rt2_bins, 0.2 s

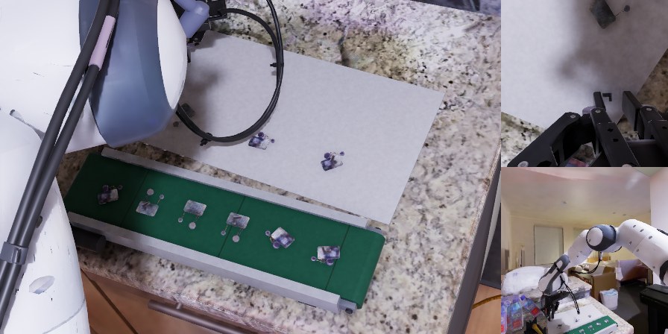R 695 104 27, 1 1 -100, -14 99 1, 25. Camera 9 -204 863, 51 19 -84, 10 -98 -16

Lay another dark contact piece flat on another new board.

0 128 128 126 128 128 127 181
